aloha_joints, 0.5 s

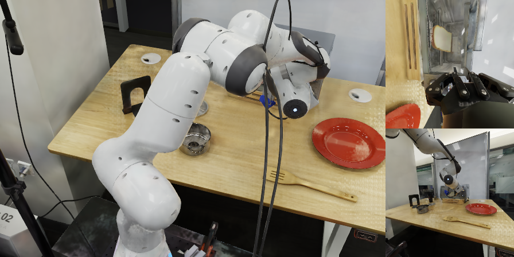R joints -28 34 10 -102 131 141 -60, 786 -197 207, 95 18 -24, 23 3 97, 29. Camera -472 -346 1034, 67 29 -68, 40 -92 0
[-0.493, 0.593, 0.167, -1.772, 2.278, 2.465, -1.050, 0.33]

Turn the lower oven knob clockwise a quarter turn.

[-0.543, 0.605, 0.140, -1.908, 2.474, 2.331, -1.191, 0.60]
